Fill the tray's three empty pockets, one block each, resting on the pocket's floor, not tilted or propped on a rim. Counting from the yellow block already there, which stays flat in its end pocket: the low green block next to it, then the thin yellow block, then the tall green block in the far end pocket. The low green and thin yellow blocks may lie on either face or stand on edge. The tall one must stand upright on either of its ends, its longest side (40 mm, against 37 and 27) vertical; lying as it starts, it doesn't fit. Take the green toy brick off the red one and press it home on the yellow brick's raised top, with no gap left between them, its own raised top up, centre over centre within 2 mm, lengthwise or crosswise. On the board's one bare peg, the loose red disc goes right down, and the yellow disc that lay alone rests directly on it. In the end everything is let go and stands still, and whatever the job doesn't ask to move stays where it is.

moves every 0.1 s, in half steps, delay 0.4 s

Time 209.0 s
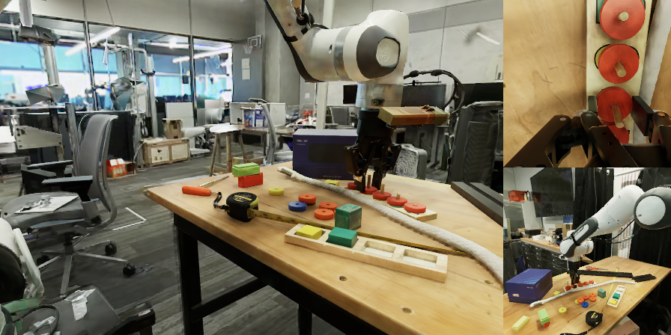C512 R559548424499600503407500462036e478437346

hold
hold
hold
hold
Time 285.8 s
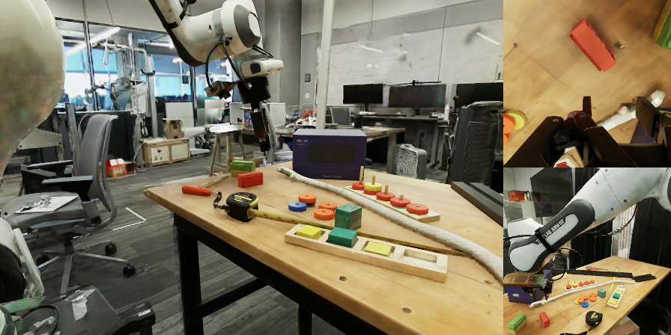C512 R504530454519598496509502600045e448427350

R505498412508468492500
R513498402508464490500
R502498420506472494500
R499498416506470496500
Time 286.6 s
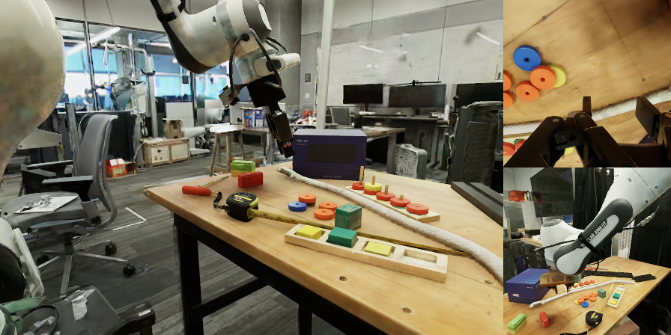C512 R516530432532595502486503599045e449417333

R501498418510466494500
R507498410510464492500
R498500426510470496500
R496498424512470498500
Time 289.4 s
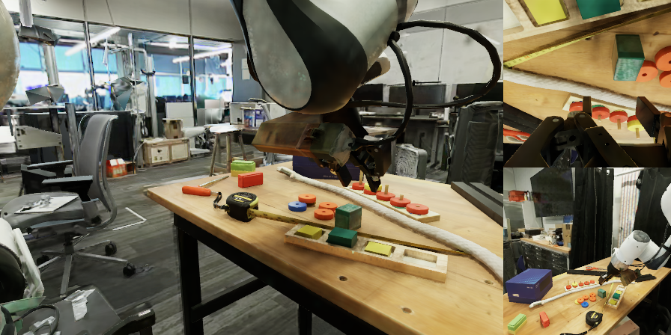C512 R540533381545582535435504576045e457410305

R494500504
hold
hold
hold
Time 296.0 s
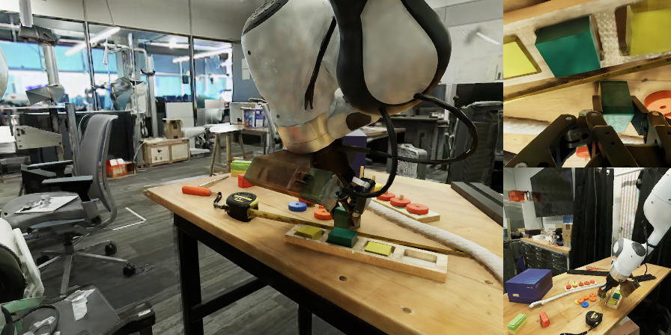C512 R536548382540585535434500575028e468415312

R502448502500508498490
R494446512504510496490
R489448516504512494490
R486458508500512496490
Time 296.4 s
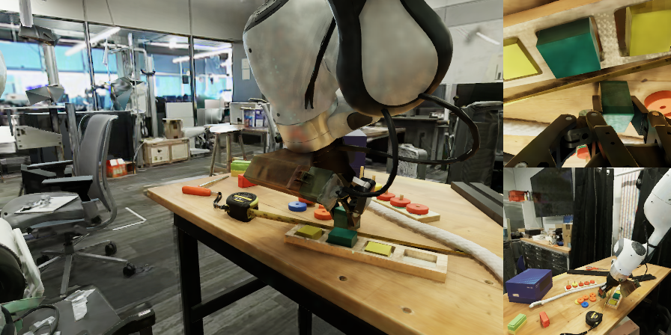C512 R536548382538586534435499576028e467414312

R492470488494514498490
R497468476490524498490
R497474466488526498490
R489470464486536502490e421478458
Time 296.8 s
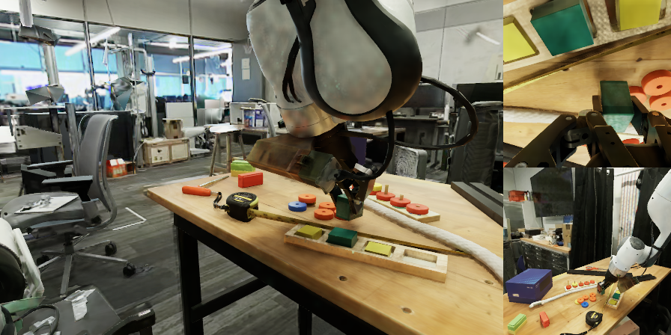C512 R536542385539585535438496579028e463413312

R481464467486544504490
R475462471486548508490
R475462473486550510490
R479466471487550516490
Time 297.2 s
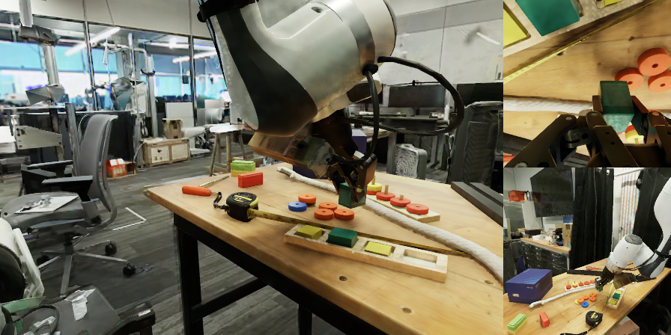C512 R539538385542585530448496585028e457411309

R481470469487550520490
R489476464487546528490
R495480464489542534490
R501488462491536540490
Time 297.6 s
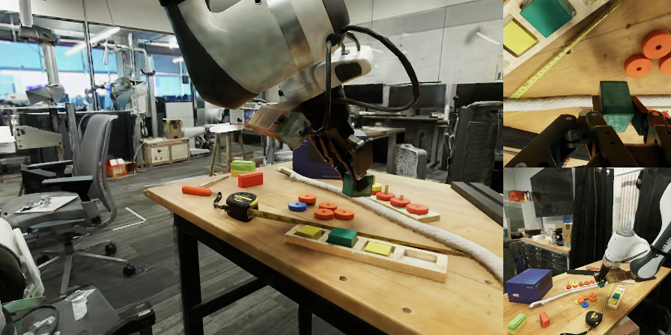C512 R539532383544589516471497596028e450409305

R503494460491530544490
R505498458493526548490
R505504462496524552490
R505508466498524554490
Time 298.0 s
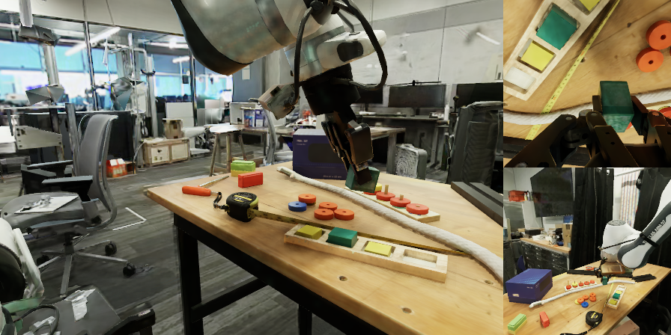C512 R540529377532595505495497600028e447409303

R507510470500522554490
R507508472502522554490
R509508472504522554490
R509506470506522556490
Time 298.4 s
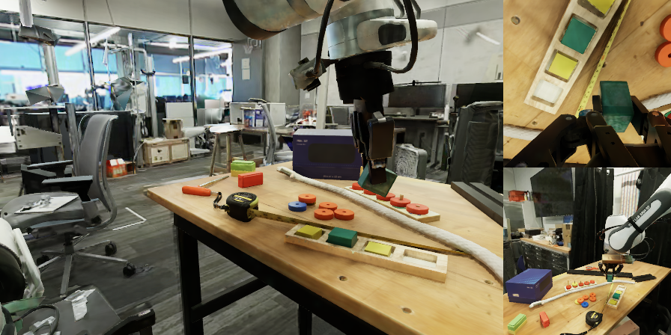C512 R542528369510599502510497599028e451409304

R509504470508522556490
R511502472510522556490
R511500474512522556490
R511500476514522554490
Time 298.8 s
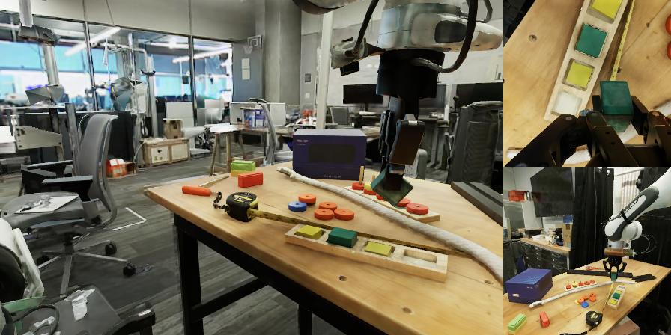C512 R545528363486599506524497597028e458411308

R511500478516522554490
R511504478518520553490
R511508478520520553490
R508520488515514544490
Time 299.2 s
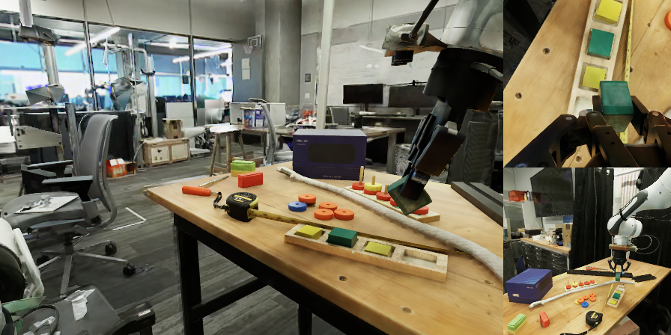C512 R548529356465592517537497593028e468415311

R504528498511508532490
R496528508507504524490
R489520516505500520490
R487510516505500518490
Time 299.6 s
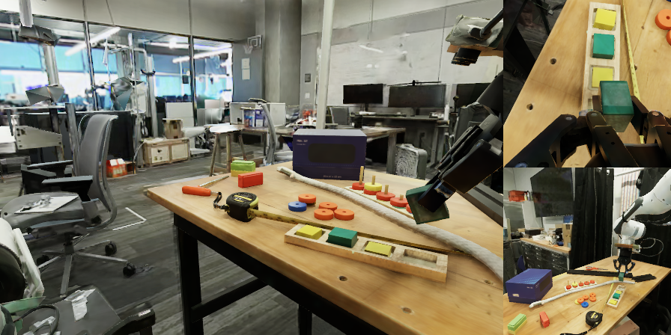C512 R551531349449580531549498587028e479420313

R486504514504500516490
R486502512504500516490
R486504512504500516490
R486504512504500516490
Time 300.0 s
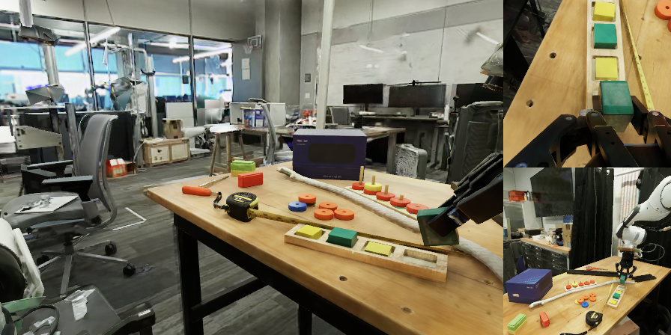C512 R552537348445576534552499586028e486425315

R484500514504498514490
R484494514504498512490
R483490517504498512490
R483486517502498512490
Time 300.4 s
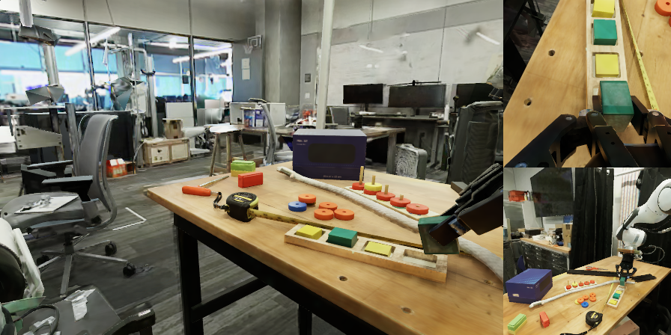C512 R553539348444575536553499585028e488427315

R483486517502498512490
R483486517502498512490
R487490516502498510490
R490494512500500506490
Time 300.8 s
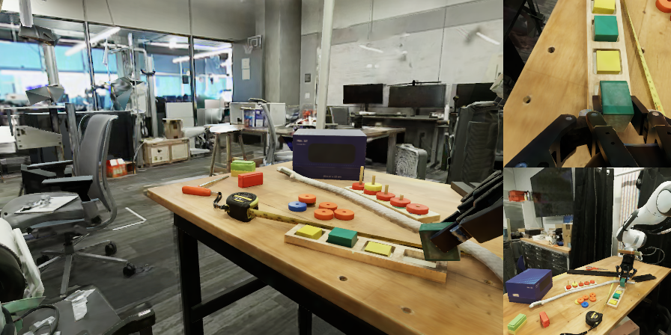C512 R553540347444574537553499585028e489428315

R494498506
R498498502
hold
hold
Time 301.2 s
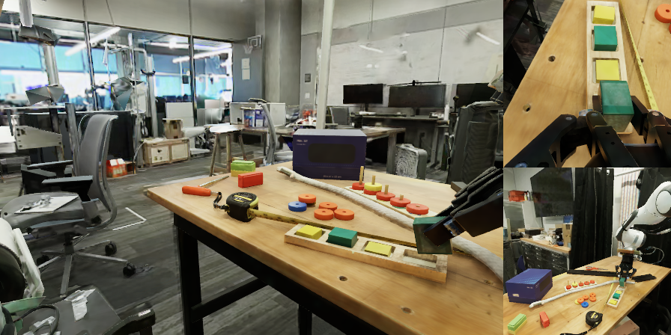C512 R551539349440571537552499586028e489428316

hold
hold
hold
hold
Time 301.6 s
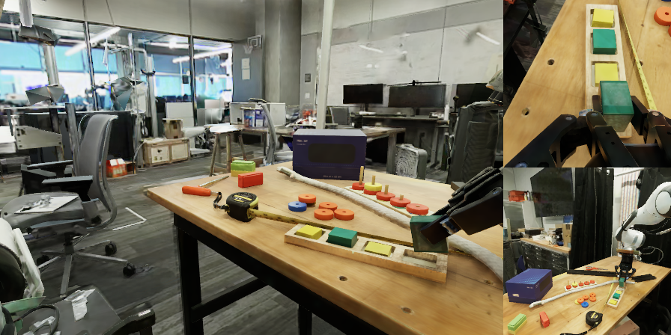C512 R551539349440571537552500585028e490428316

R494506504
R492512506
R490516506
R490522504
R492528502
R492530502
R494530502
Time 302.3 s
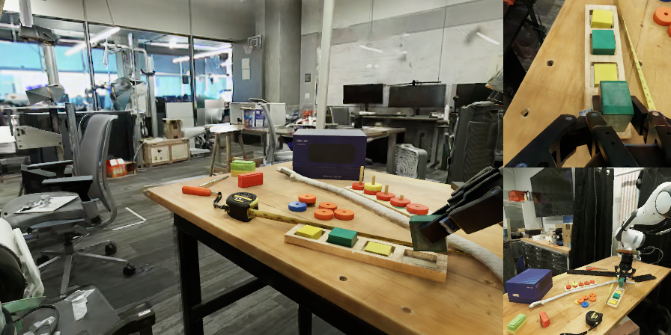C512 R551539350439571537552501585028e490428316

R496524502
R498518500
R500514500
R500512500
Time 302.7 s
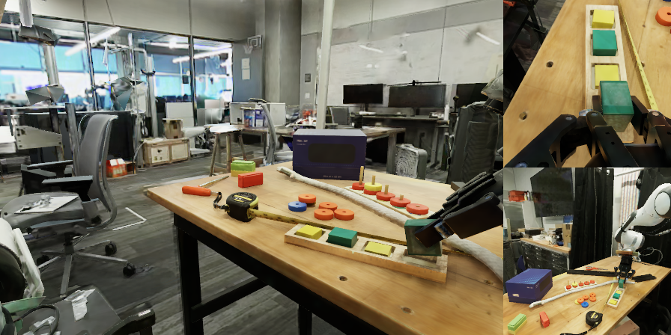C512 R550541351438570536552501585028e490429316

R498510500
R496506500
R496502500
hold
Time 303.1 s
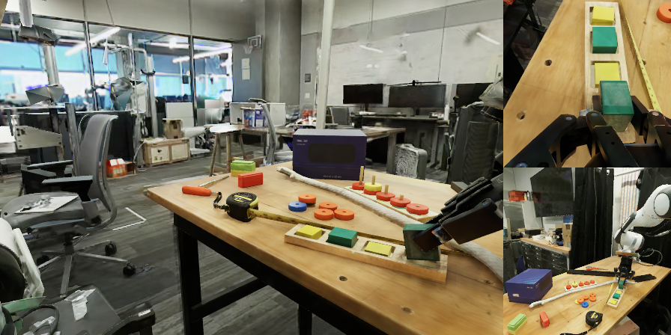C512 R550543351439570537553502585028e491430317

hold
R496498500
R494498502
R492498504
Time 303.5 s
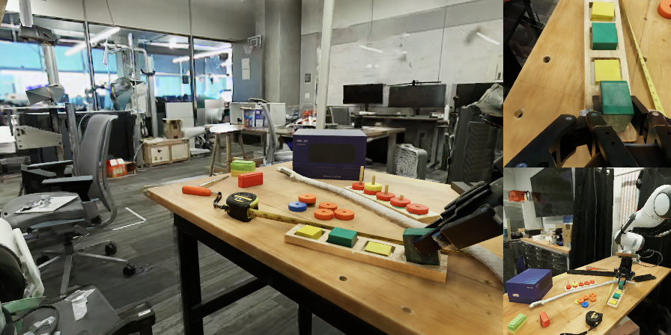C512 R550544351440571537553501585028e491429317

R492498504
R492498504
R494498504
R494498502
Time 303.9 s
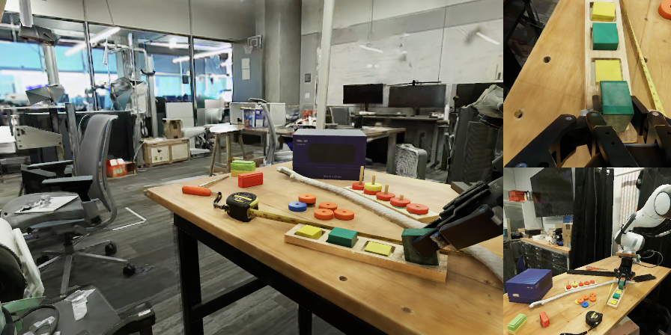C512 R549544351440571537553500585028e490429317

R496498502
R496498502502500502490
R498500504
R498500502504500504490
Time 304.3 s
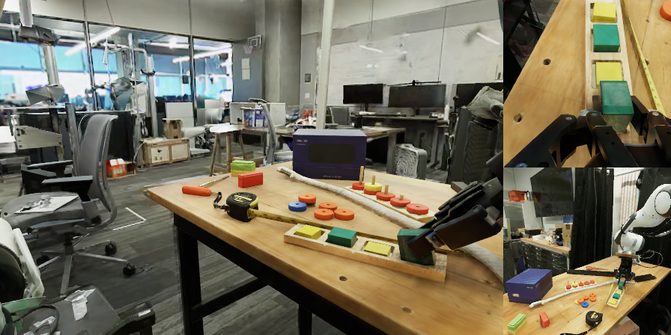C512 R548544351440571537553500585028e490429317

R500502502504500506490
R502504500504498510490
R504506498506498512490
R506506496508498516490
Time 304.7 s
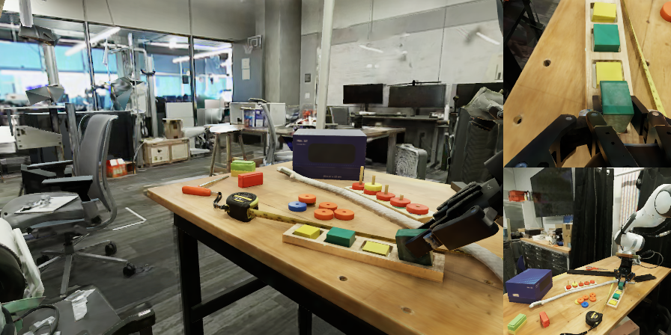C512 R548544352440571537553500585028e490428317

R510506496511498520490
R514504496511498522490
R518506495511498522490
R518504495507498518490
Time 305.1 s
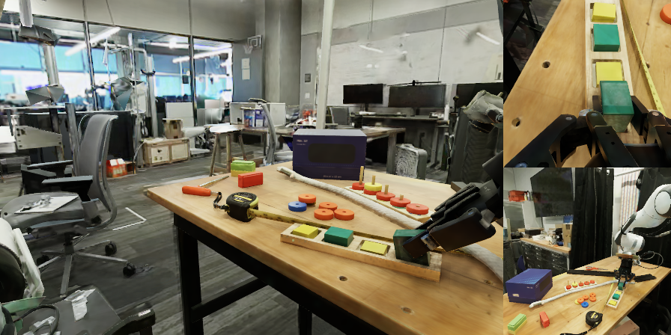C512 R547545352439569538553499585028e490429317

R516504498504498512490
R516504498502498508490
R514504498502498506490
R514504498502498506490
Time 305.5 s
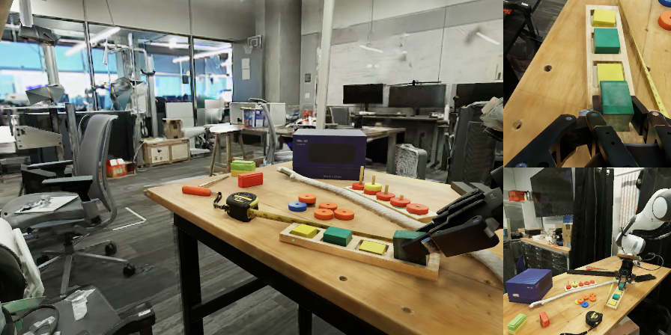C512 R547545351434562542553499585028e494432316

R514504498
R514504498
R512502498
R510502498
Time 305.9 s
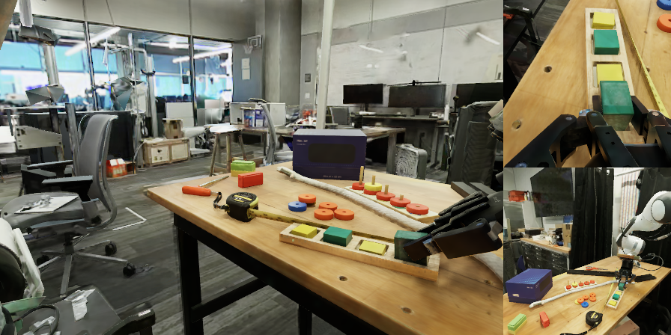C512 R547545351433560543553499585028e496434316

R508502500
R504502500
hold
hold
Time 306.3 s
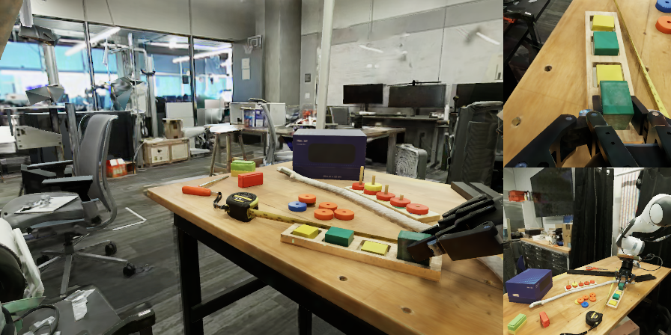C512 R548545351431558543552500585028e498436316

hold
R500502500498500498514
R500502500498500498513
R500502500498500498513
R494498500498500500507
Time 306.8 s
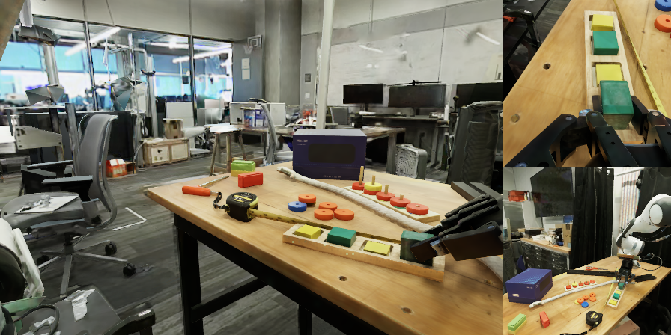C512 R549545351431559543552500585028e498437316

R492494500
R490494500
R492494500
R492494500
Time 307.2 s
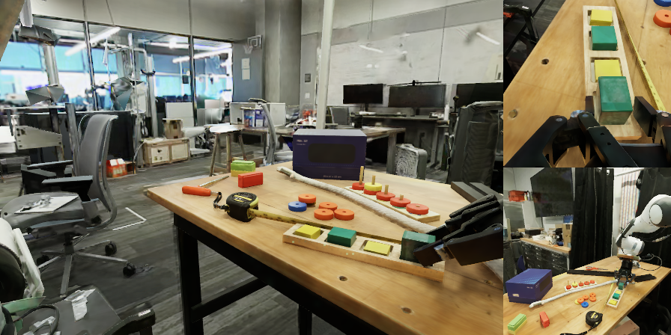C512 R550546351432560543553499585041e498437316

R492494498
R492494498
R492494498
R494494498
R496494498
R496494498
R498494500
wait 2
